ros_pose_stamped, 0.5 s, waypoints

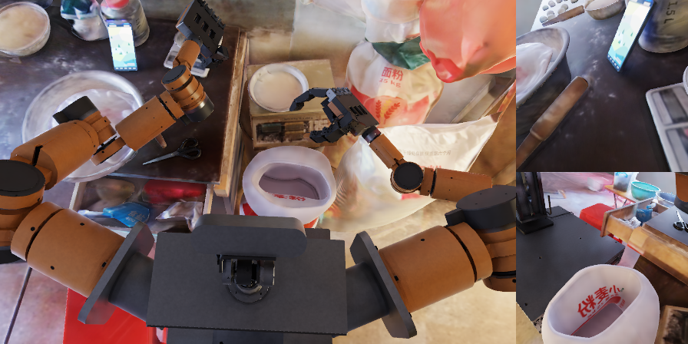R 393 -137 148, -40 74 -55, -90 -20 39, 88, tips -96 -66 156, -131 -157 152, -107 -178 149, -37 -90 43, -18 -109 36. L 682 219 104, -3 53 -85, 95 27 13, 0, tips -99 88 133, -87 97 129, -43 76 99, -36 90 43, -18 109 35. Camera -153 -10 1214, 35 1 -94, 4 -100 1
right_pose: {position: {x: 0.3932, y: -0.1373, z: 0.1476}, orientation: {x: -0.625, y: 0.619, z: 0.455, w: 0.140}}
right_gripper: {position: 0.0881}
right_thumb: {thumb_x: -0.0955, thumb_y: -0.0657, thumb_z: 0.1558}
right_index: {index_x: -0.1305, index_y: -0.1567, index_z: 0.1516}
right_middle: {middle_x: -0.1070, middle_y: -0.1775, middle_z: 0.1490}
right_ring: {ring_x: -0.0372, ring_y: -0.0903, ring_z: 0.0426}
right_little: {little_x: -0.0184, little_y: -0.1087, little_z: 0.0356}
left_pose: {position: {x: 0.6824, y: 0.2185, z: 0.1042}, orientation: {x: -0.566, y: -0.776, z: -0.212, w: 0.177}}
left_gripper: {position: 0.0000}
left_thumb: {thumb_x: -0.0989, thumb_y: 0.0880, thumb_z: 0.1332}
left_index: {index_x: -0.0868, index_y: 0.0966, index_z: 0.1287}
left_middle: {middle_x: -0.0433, middle_y: 0.0759, middle_z: 0.0986}
left_ring: {ring_x: -0.0363, ring_y: 0.0900, ring_z: 0.0432}
left_little: {little_x: -0.0183, little_y: 0.1088, little_z: 0.0349}

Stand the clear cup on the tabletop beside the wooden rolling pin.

right_pose: {position: {x: 0.3931, y: -0.1371, z: 0.1476}, orientation: {x: -0.625, y: 0.619, z: 0.455, w: 0.140}}
right_gripper: {position: 0.0871}
right_thumb: {thumb_x: -0.0956, thumb_y: -0.0661, thumb_z: 0.1555}
right_index: {index_x: -0.1308, index_y: -0.1570, index_z: 0.1515}
right_ring: {ring_x: -0.0370, ring_y: -0.0903, ring_z: 0.0432}
right_little: {little_x: -0.0184, little_y: -0.1088, little_z: 0.0360}
left_pose: {position: {x: 0.5606, y: 0.1871, z: 0.0965}, orientation: {x: -0.467, y: -0.834, z: -0.205, w: 0.208}}
left_thumb: {thumb_x: -0.0990, thumb_y: 0.0881, thumb_z: 0.1332}
left_index: {index_x: -0.0869, index_y: 0.0968, index_z: 0.1288}
left_ring: {ring_x: -0.0364, ring_y: 0.0902, ring_z: 0.0433}
left_little: {little_x: -0.0187, little_y: 0.1092, little_z: 0.0343}
